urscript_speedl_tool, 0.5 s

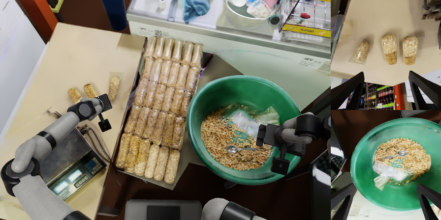R 341 820 229, 8 100 -3, -95 8 30, 89. L -311 1029 476, -20 88 43, -91 0 -41, 64. Camera 1216, -1 92 40, 100 2 0

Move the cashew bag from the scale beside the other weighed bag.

halt
